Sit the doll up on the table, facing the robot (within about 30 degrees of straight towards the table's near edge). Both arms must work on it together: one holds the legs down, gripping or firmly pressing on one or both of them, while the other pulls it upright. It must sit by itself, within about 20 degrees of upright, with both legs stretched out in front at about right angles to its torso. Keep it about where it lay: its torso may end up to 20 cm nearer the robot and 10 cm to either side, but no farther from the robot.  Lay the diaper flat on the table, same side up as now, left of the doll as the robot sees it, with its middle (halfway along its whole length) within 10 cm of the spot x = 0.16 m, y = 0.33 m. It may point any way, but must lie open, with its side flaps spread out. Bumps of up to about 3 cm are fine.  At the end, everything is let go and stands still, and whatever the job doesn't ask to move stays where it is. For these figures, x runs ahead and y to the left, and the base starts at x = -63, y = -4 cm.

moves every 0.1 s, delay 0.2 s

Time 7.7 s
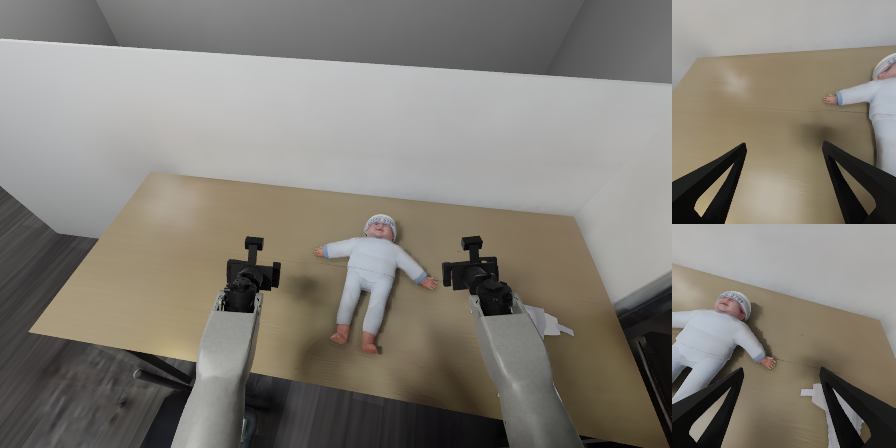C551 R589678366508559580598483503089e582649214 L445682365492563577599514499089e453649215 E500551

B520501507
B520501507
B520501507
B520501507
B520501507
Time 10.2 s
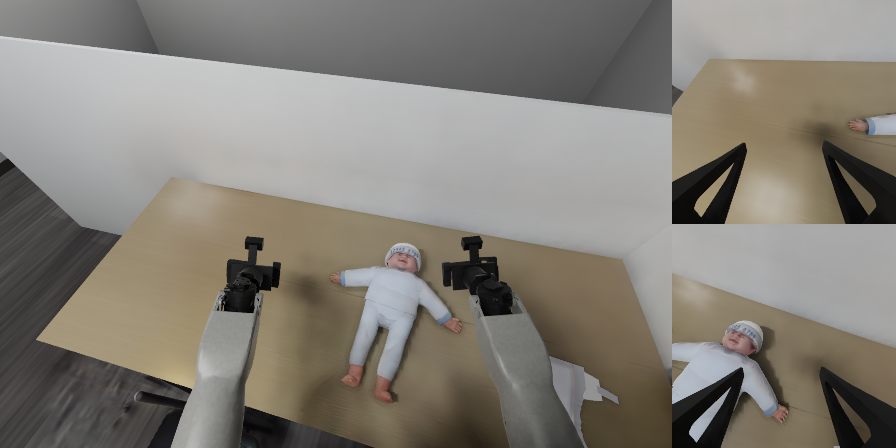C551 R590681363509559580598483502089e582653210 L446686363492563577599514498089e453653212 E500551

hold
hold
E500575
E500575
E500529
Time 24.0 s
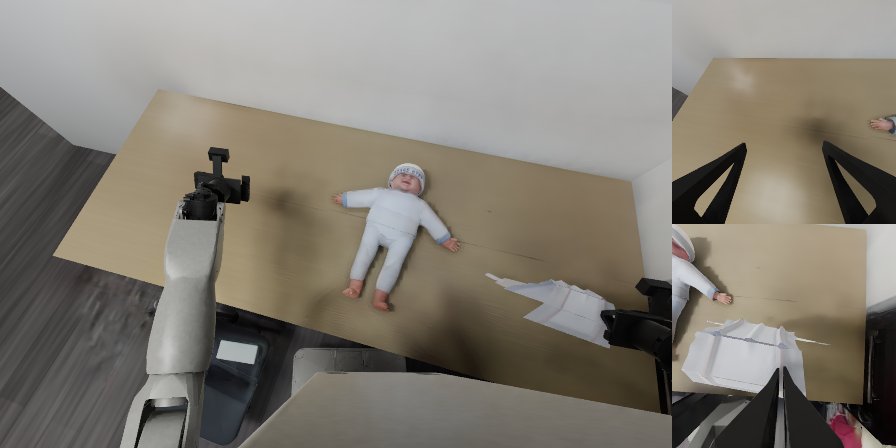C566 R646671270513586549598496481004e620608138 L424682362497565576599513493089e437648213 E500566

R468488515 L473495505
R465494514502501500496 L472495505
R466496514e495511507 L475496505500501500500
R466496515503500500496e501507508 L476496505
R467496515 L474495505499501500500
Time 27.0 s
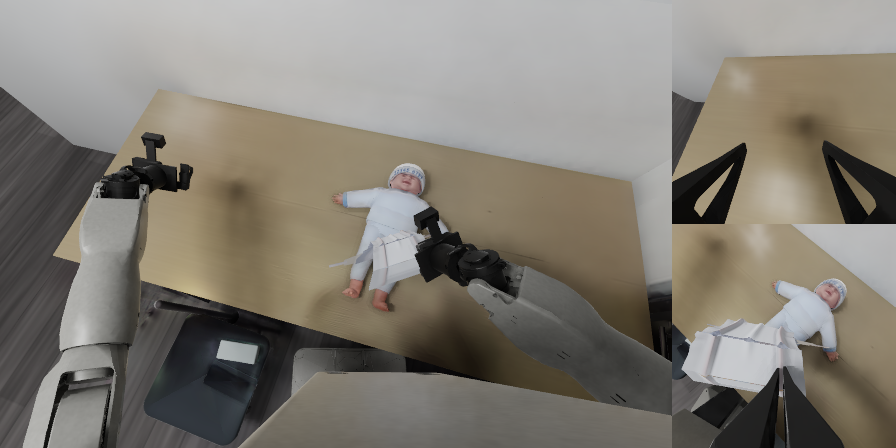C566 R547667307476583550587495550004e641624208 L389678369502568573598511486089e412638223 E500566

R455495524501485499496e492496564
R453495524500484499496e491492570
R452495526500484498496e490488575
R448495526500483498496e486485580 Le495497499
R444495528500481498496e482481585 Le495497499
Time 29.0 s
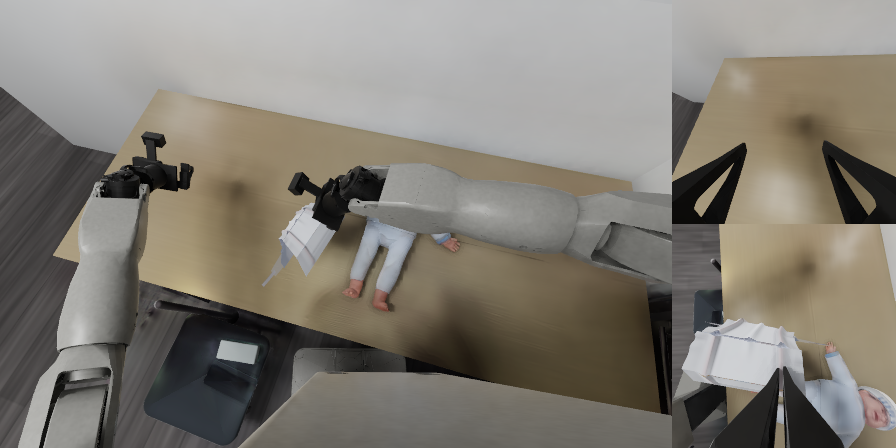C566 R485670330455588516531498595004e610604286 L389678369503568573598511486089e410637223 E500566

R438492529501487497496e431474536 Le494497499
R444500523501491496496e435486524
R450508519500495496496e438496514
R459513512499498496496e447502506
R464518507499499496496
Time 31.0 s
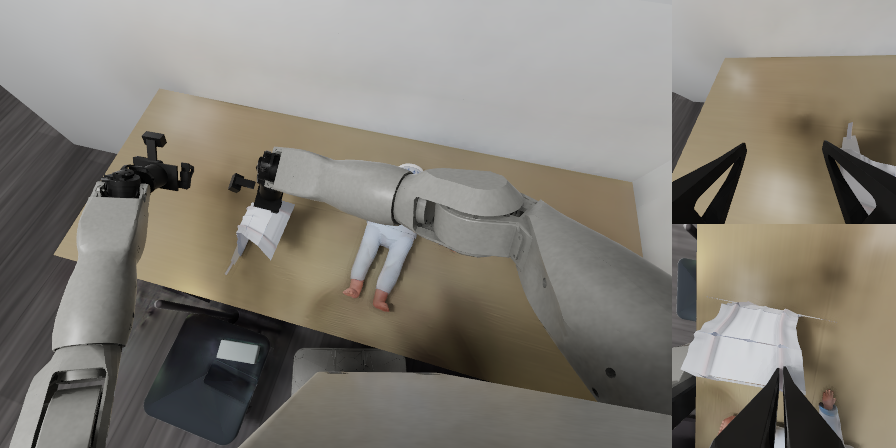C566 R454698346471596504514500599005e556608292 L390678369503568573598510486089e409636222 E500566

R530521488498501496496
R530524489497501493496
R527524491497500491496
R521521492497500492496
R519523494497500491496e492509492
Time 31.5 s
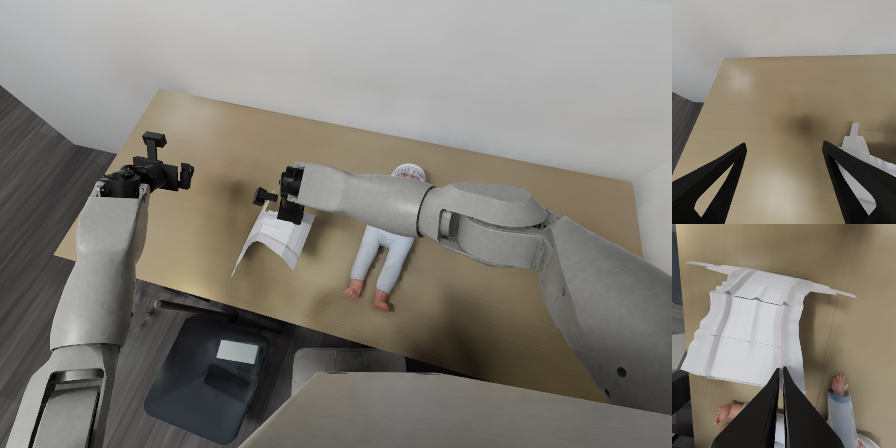C566 R469709341481598501514502599004e564613289 L390678369503568573598511486089e408636222 E500566

R520527493497500490496e487511490
R517528490497500490496
R515529488496500492496
R513529493498500493496
R511526496499500494496e482514484
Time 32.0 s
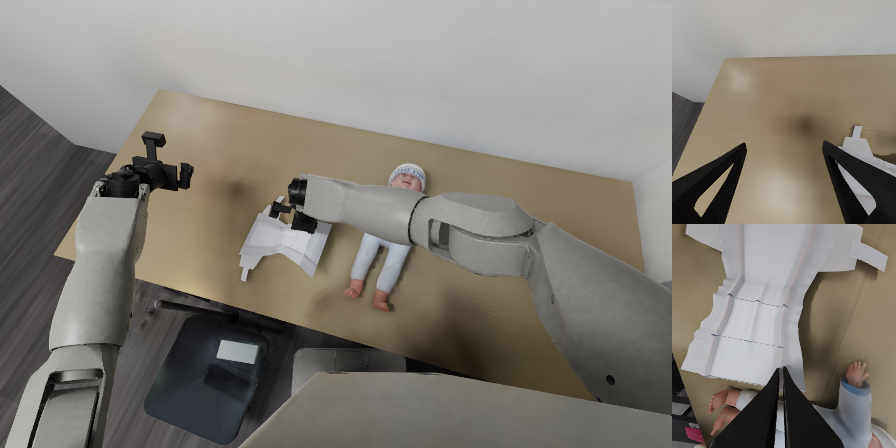C566 R480722338497600496515504599004e561616286 L389678369503568573598511486089e408635222 E500566

R510527494500500500496e492519480
R509533489500500505496 Le495497500
R514533489502500510496 Le494496500
R515528495504501515496
R517525497504501517496
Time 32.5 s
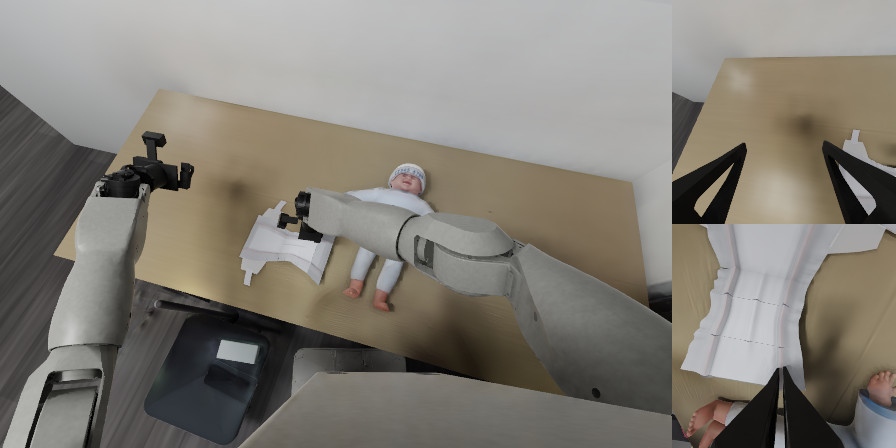C566 R483735336493600498513503599004e559623278 L390678369503568573598510486089e407635222 E500566

R517524496505501516496e530520477
R511515496503501509540e517514483
R505509491500500502540
R496500494499499500531
R493494498499499501511
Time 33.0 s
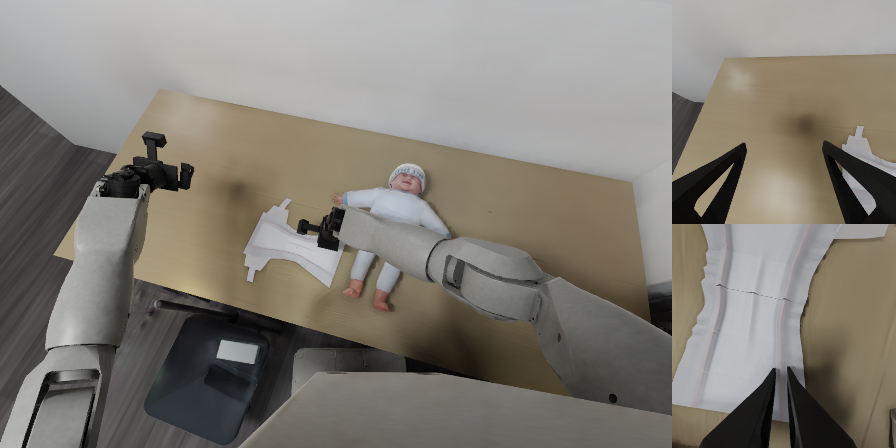C566 R491745335472596506515499599033e571630271 L390678369503568573598511486089e406635222 E500566

R496482499
R498473500
R502478503
R505483506
R504485502
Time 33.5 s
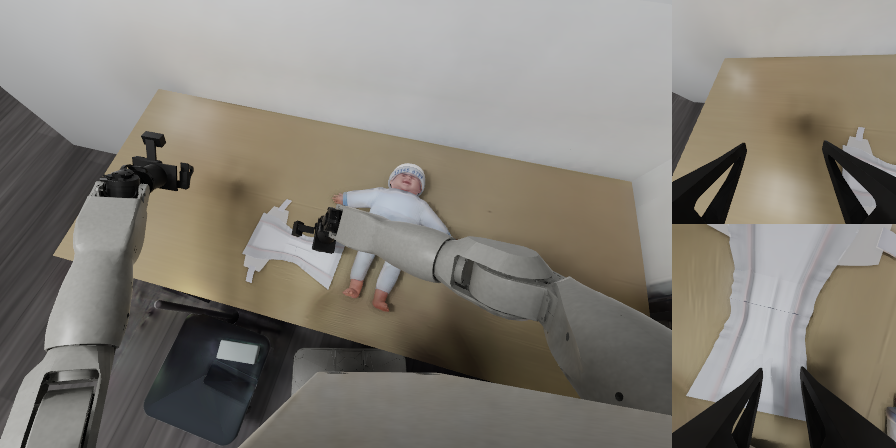C566 R487736334471596505513499599044e575629272 L389678369503568573598511486089e406634222 E500566

R500484500
R498486499 Le495497500
R499488501 Le494496500
R501489502
R502491502
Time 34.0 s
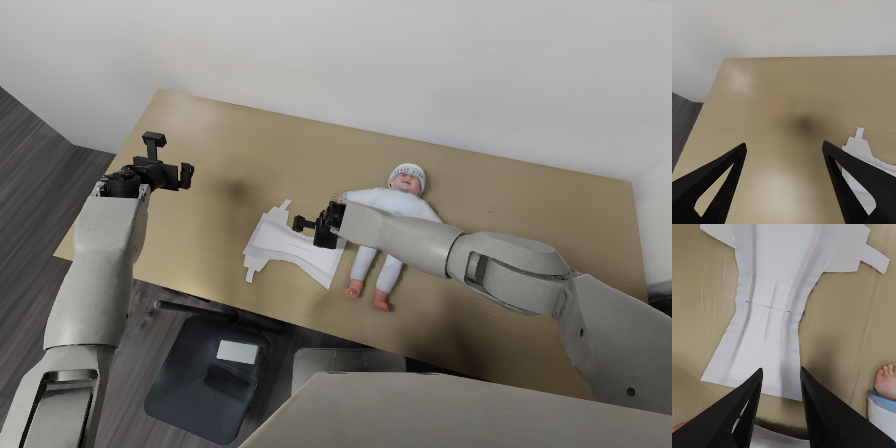C566 R488731334472596505513499599044e580628273 L390678369503568573598510486089e406634222 E500566

R501491501
R500491500
R500493501
R500496501
R501498501
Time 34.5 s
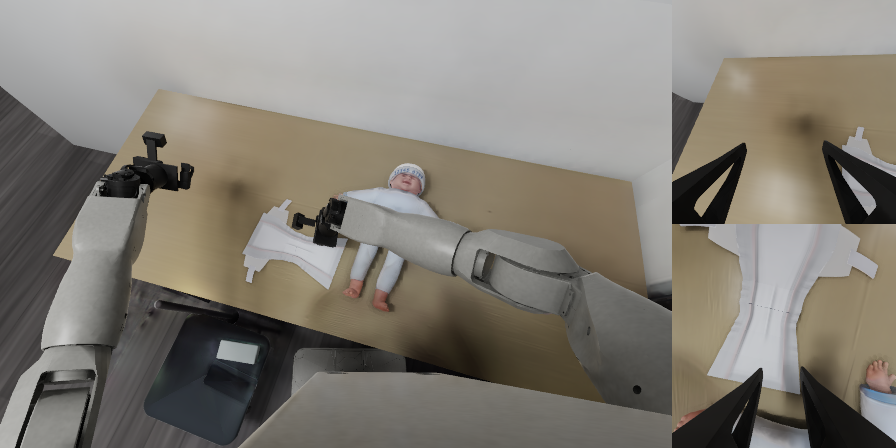C566 R488727334471596505513499599044e582627274 L390678369503568573598511486089e405634222 E500566

hold
hold
R509486501499503500518 L513504495499501499500
R517474502498506501518 L526507490499502499500
R522472506498506502510 L532510488499503499500
R527475506498507501518 L536513486498504499500
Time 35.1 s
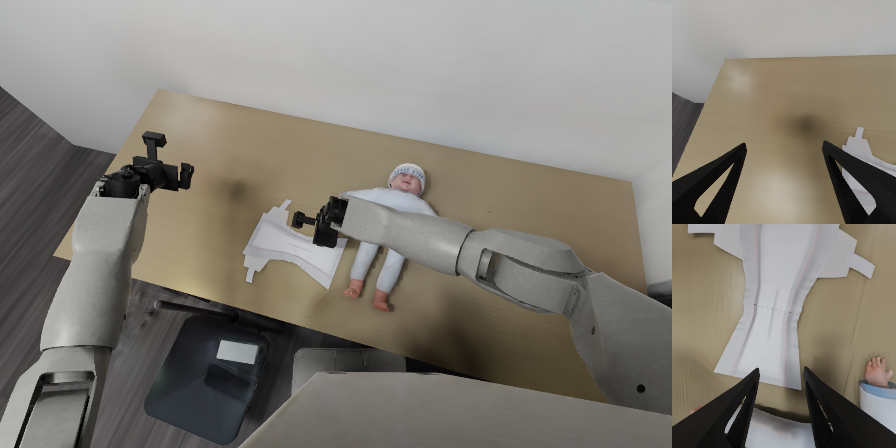C566 R489721334470595504517502599060e587626274 L392677368503568573598511485089e405634220 E500566

R527474504498507501517 L535512485498504499500
R521475501498506502510 L530509487499503499500
R524480501498506501513 L531509487499503500500
R528484501498507501512 L534510486498504500500
R528487501498506501507 L532509487498504499500
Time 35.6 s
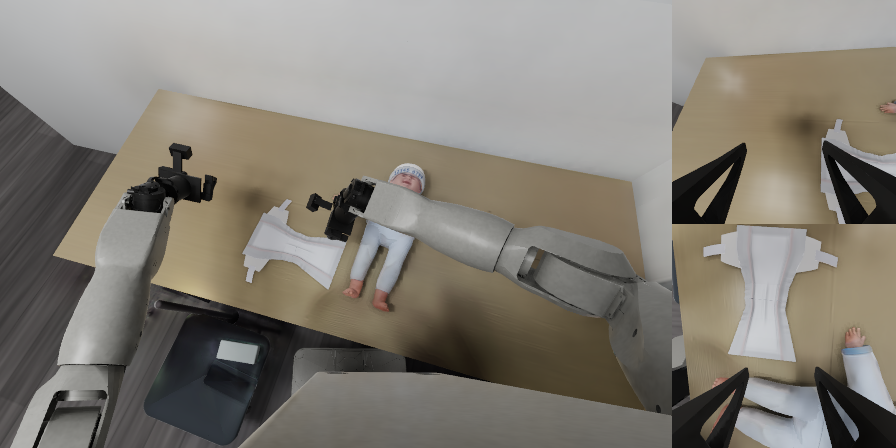C566 R501708337468595504528506596082e601623272 L408682362508569572597510479089e409637214 E500566

R533494503498506501500e528491495 L531509487498503499500
R536497503498507501500e529490495 L532509487499503499500
R535498504499506501500 L530508488499503499500
R536498506499507501500 L532510487498503499500e503501491
R536500506498507501500 L532509487499503500500e503501492
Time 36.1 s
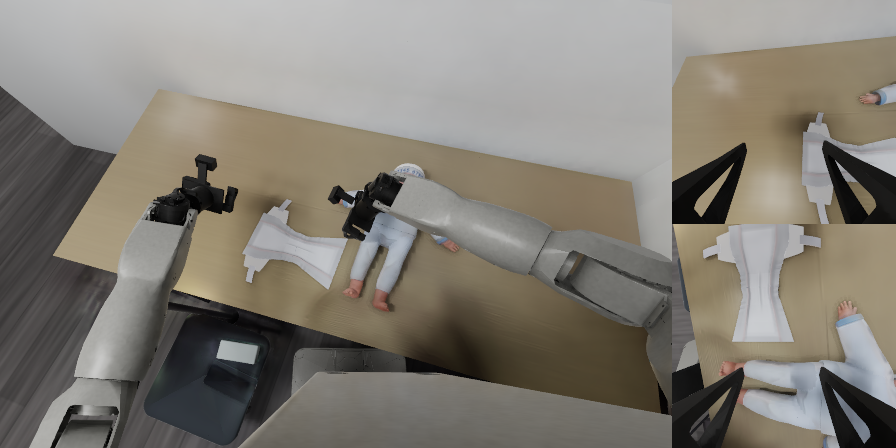C566 R516704337466594504539510592089e613620268 L424686355514571569596508473089e412639209 E500566

R535503501497506501500 L530507488499504500500
R536503502498506501500 L528508488499503500500
R537502502498507502500e524489492 L530508488499503499500
R535501503498506502500e522487495 L532508488499503499500
R539500506498506500500 L533509487498503499500
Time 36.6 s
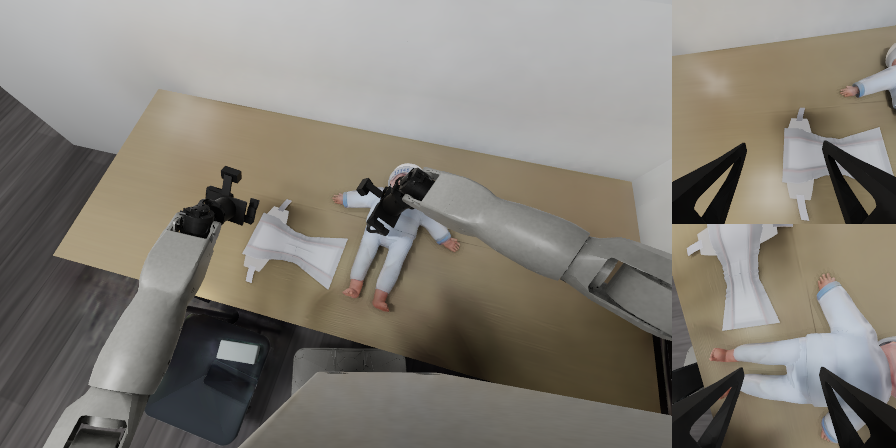C566 R532703339463593504549516586089e624618264 L438690349517571568594508468089e415640205 E500566

R538499508498507501500 L532508487498503499500
R535500506498507502500 L530507488499503499500
R536503503498507501500 L531508488499503500500
R539505501497507501500 L532509487499503500500e505502496
R536504501497506501500e518487494 L531507488499504499500e503501497
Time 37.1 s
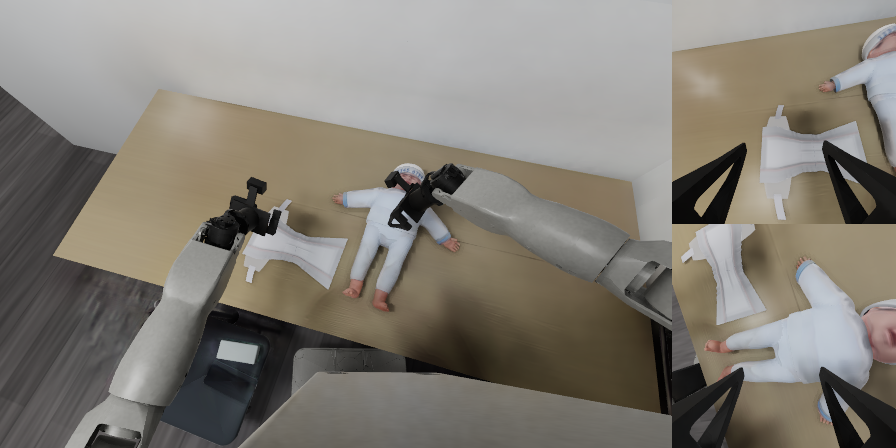C566 R549702343461592506558519579089e633613260 L454694343522573565592506462089e419642202 E500566

R538503504498507501500e517486496 L530507488499504499500
R540500508499507501500 L529507489499503500500
R537500509499507501500 L530506490499503499500
R537506506499506501500 L535507487499504498500
R535511503498505501500 L533508487499503499500
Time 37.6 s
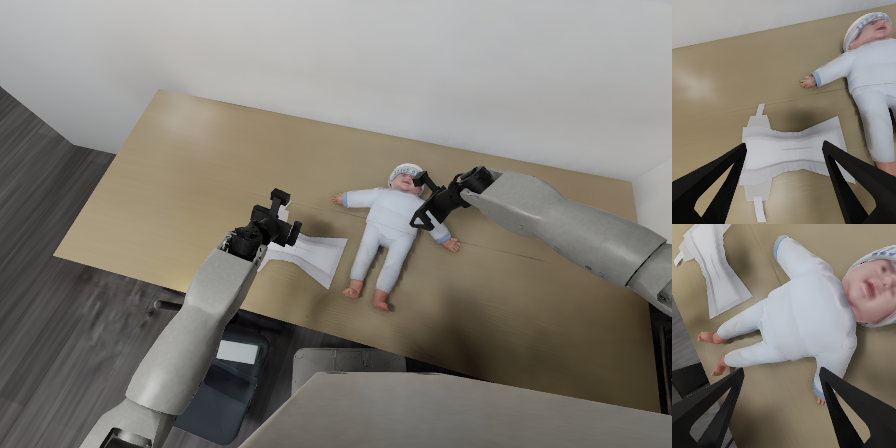C566 R567703344459591506566524571089e640609256 L469698337526574562590505456089e422643200 E500566

R532513502498504501500 L529507489499503500500
R531517502498504500500 L531506489499503499500
R531520502499504500500 L532506489499503500500
R528520501499503500500 L530506490499503500500e507503501
R528522500499502501500 L532507488498503499500e507503502
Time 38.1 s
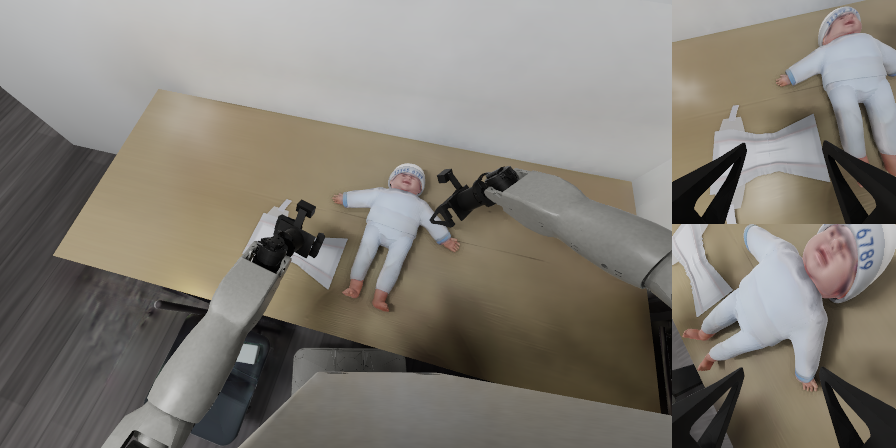C566 R583708347458590508571527565089e642607255 L484702331530575559587504451089e427645199 E500566

R529523502499503501500 L531507489499503499500
R528522503499503500500 L528505493500503499500
R513513501 L531506492499503499500
R500506499 L533508490
R494501500 L530507491500502500500
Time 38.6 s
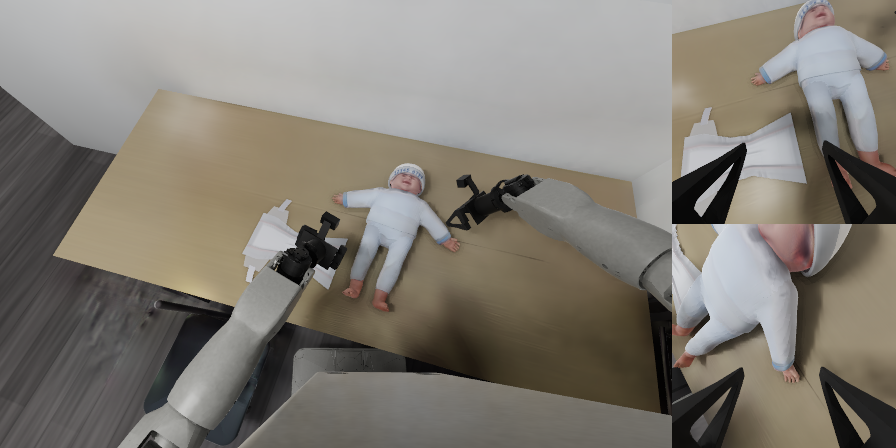C566 R597718347458590508574529561089e641608255 L500706323535576556584501446089e431646198 E500566

R495501500 L532509489
R496501500 L531511489499502500500
R497501500 L528510491
R498500500 L531509491499502499500
L530509492
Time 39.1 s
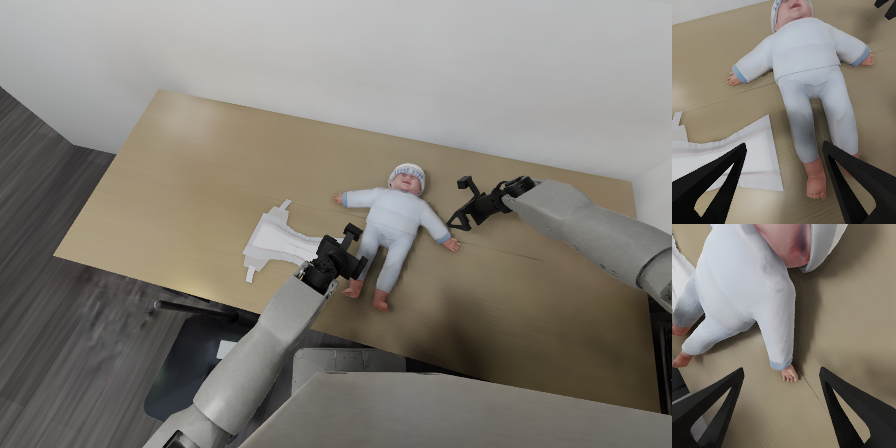C566 R596718347457590508574529561089e641609255 L515711317536576553582500443089e439648197 E500566

L528509492
L519505495500501499500
L515503497e505501503
L513505497
L512505498
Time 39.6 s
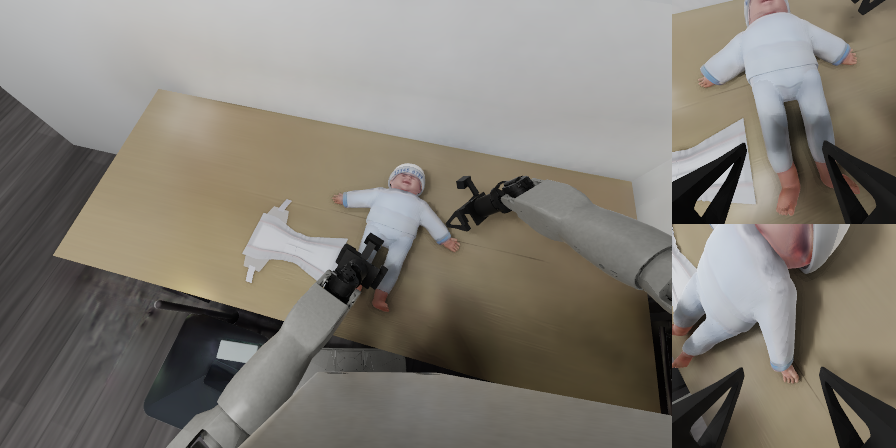C566 R596718347457590508573529561089e640609255 L526715313538576552581499442089e446649196 E500566

L512503497500501500500
L512501498
L509501500
L508501500
L509501500
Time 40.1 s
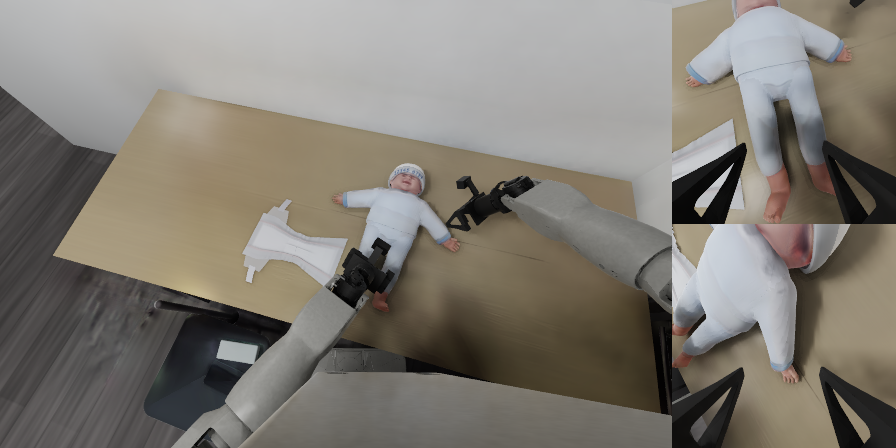C566 R596718347457590508573529561089e640609255 L530717311538577552581499441089e448650197 E500566

L510502498
L507501499
L504499501
L501499502
L501499502
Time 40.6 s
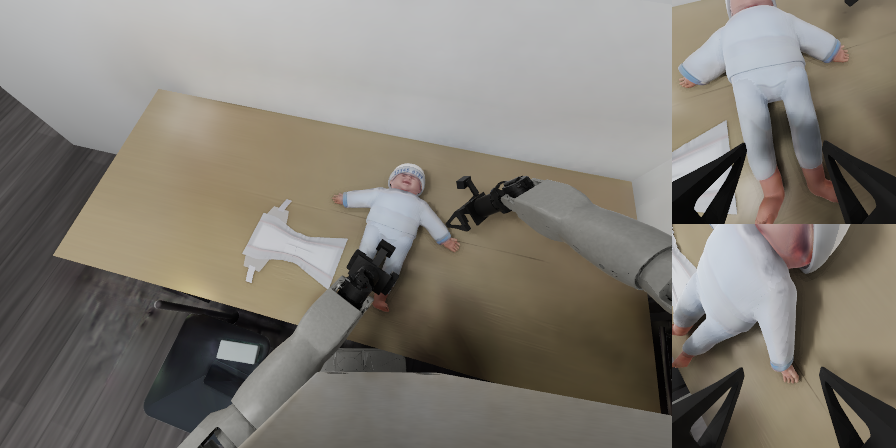C566 R596718347457590508573529561089e639610255 L533718310538576552581499441089e450650197 E500566

L501499501
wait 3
R492513499 L498512498
R485526497500499500500 L496524495
R482527496 L496525493
R481528496 L497523493
R486525501 L499521495
R492519502 L500516496
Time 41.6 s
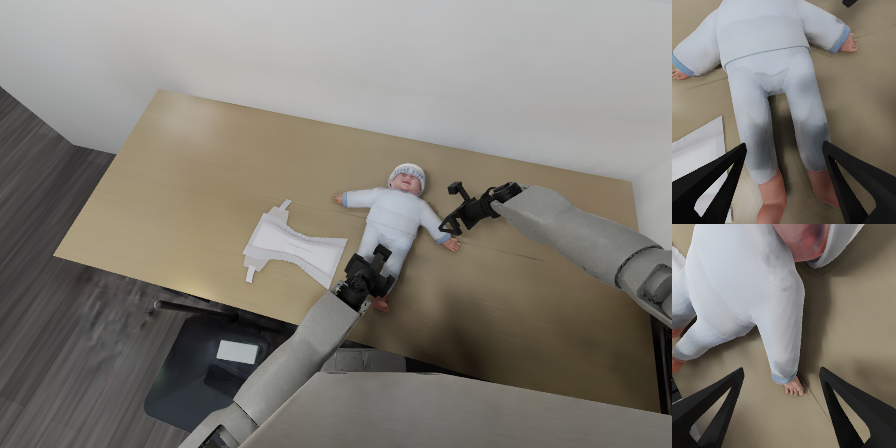C566 R590727346456590507572530563089e634614257 L531726309538576553581500442089e450650197 E500566

R492515502 L500512497
R493514502 L500508499
R495514501 L501505500
R493511501 L501505499
R494509500 L500505498
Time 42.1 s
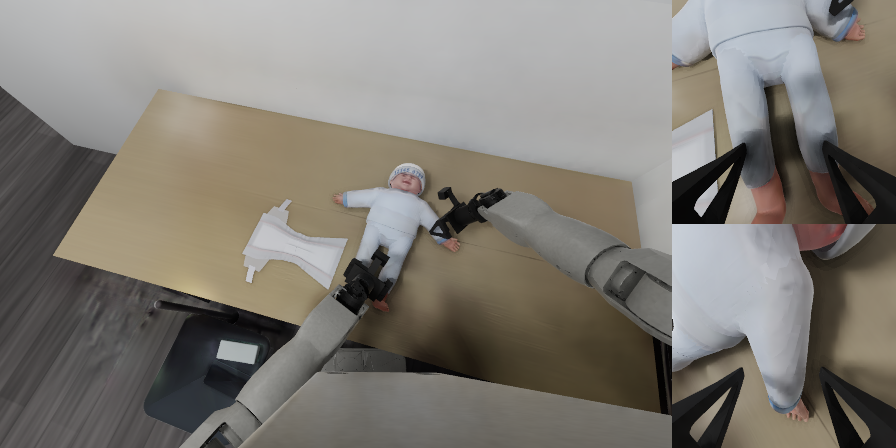C566 R587735347457590508573529562089e627618259 L531732308538576553581500442089e451650198 E500566

R496507500 L500505498
R498504500 L499508496
L498510495
L497512493
L497512492
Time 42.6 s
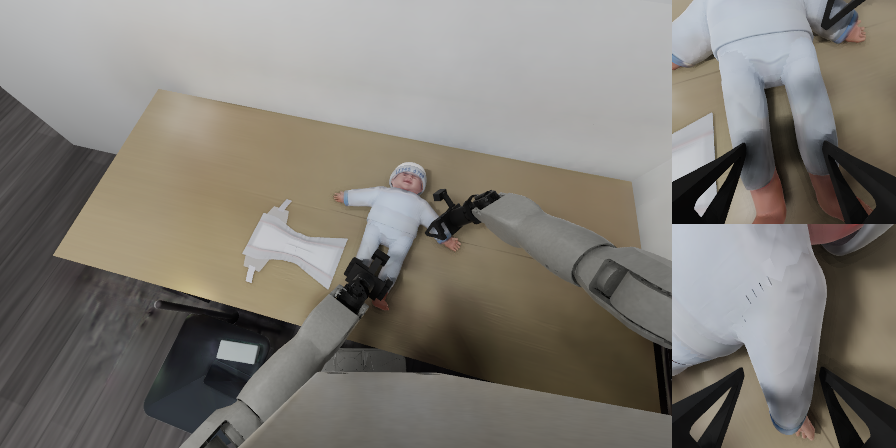C566 R585737348457590508572529562089e624620261 L532732309539575554581501442089e451650198 E500566

R501500499500500500460 L496511493497501501500
R500500500500500500460 L496510492497501501500
R500500500500500500460 L497510492497501501500
R497499498499500501460 L496510492497500501500
R497499498499500501460 L496510492497500501500
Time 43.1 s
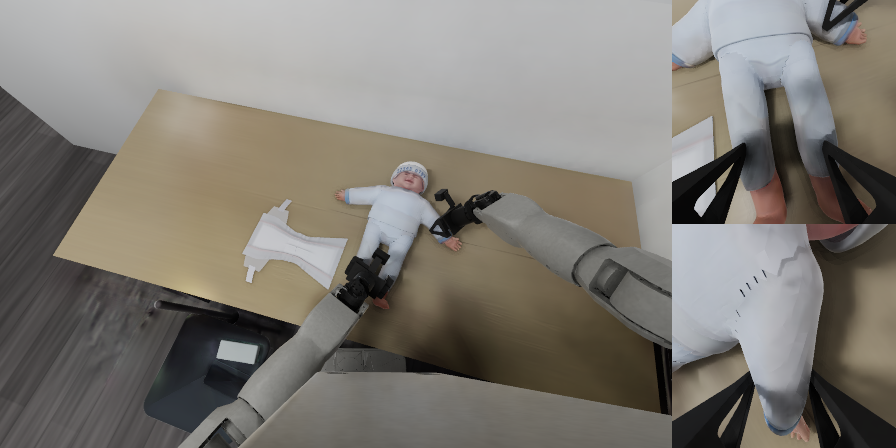C566 R587738348458591509573528563057e624620261 L532732310539574555581501441089e452650199 E500566

R497499498499500501460 L496510491497501501500
R498499498499500501460 L496510491497501501500
R498499499 L496510492497500501500
R498499499 L496510492497500501500
R498499499 L496510491497500501500
R498499499 L496510491497500501500
R498499499 L496510491497500501500
L496510491497500501500
L496510491497500501500
R499497499503499499490 L496511491497501501500
R499494500507499497490 L496512491497501501500
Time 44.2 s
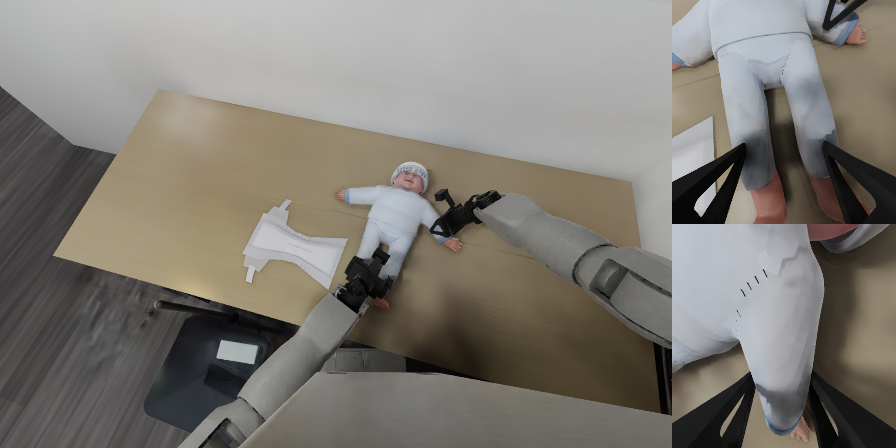C566 R587738348458590508573528562056e625619259 L532732310539574555581501441089e451650199 E500566

R499490499513499495490 L496514490497500501500
R500487499517500494490 L496515490497500501500
R500486497518500494490 L496515489497500502500
R500486496517499494490 L495515489496500502500
R499486495518499493490 L495515488496501502500
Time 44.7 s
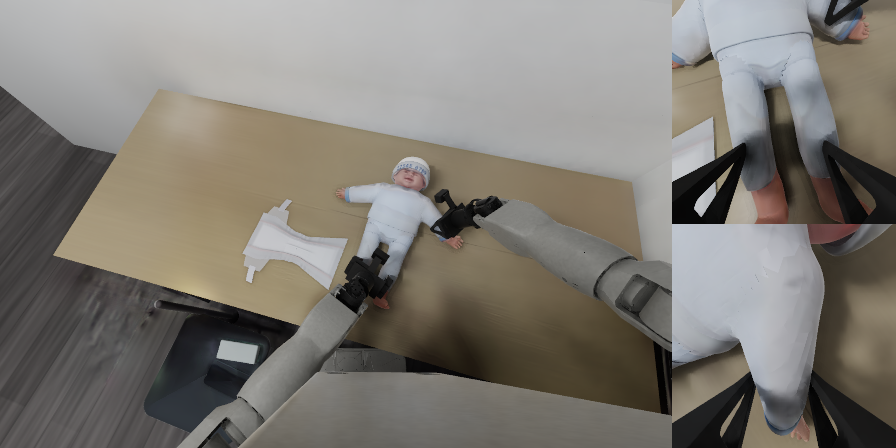C566 R586732348466590527575508566056e633618252 L532732311540573556581500441089e451650199 E500566

R498485495518499493490 L494515489496501502500
R497486494518500493490 L494516488496500502500
R496486493518499493490 L495516488496500502500
R495486492519499493490 L494516489496500502500
R496487491518499494490e506504477 L493516489496500503500
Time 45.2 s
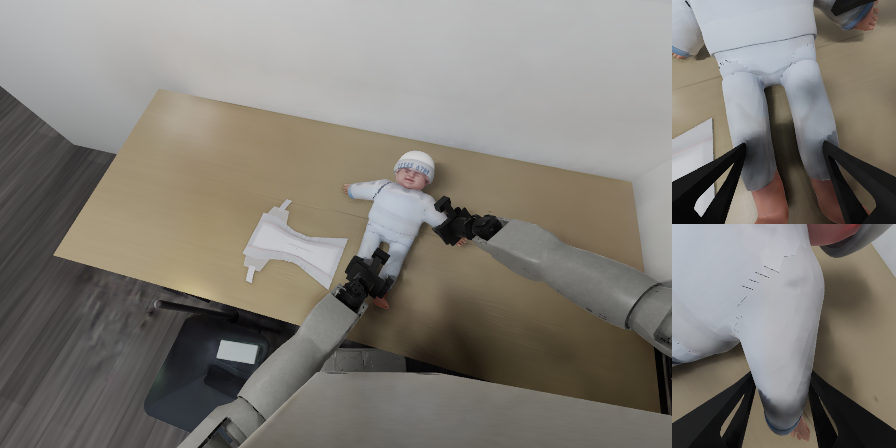C566 R586725346477582553574480564056e641616241 L532732311540573556581500441089e452650199 E500566

R495488490518499494490e504505477 L493517488496500503500
R494490487518499494490 L493517488495500503500
R493489488519499494490 L493517488495500502500
R493489488518499494490 L493517488495500502500
R492491487518499494490 L493518488496500502500
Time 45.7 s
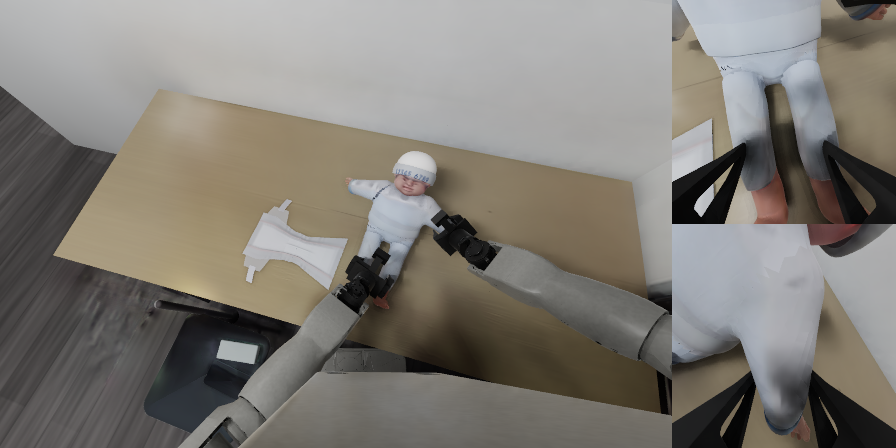C566 R585719342485564575569452554056e644618232 L533732311540573556581500441089e452650199 E500566

R491492486519499494490 L493518488496501502500
R490493485519500494490 L492518487495501503500
R489495485518500494490 L492518488495500503500
R488496485518499495490 L491518487495500503500
R487496485519498495490e483519482 L491518487495500503500
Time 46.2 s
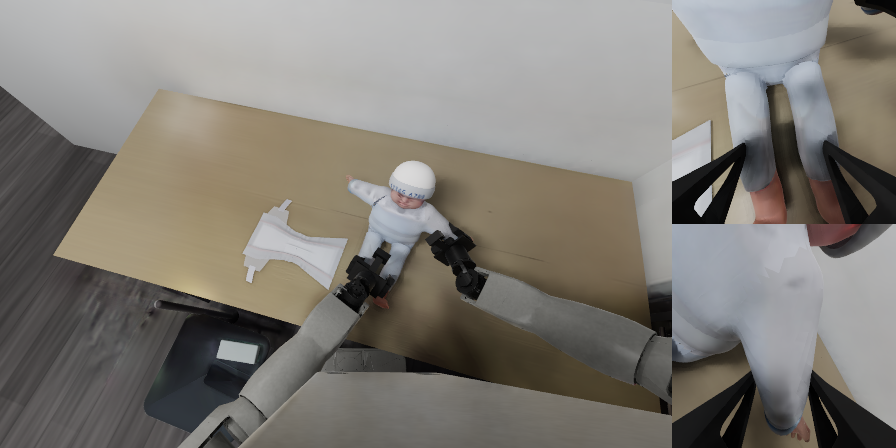C566 R583715336493540591561429536056e641621226 L533732311541572556581500441089e452650200 E500566

R487497485518499495490e481520480 L492518487495500503500
R487500483515500497490 L492518486495500503500
R488500486512499498490 L491518486495500503500
R489498490510498498490e484514484 L491518486495500503500
R489497490510498498490e482516480 L491518486495500503500
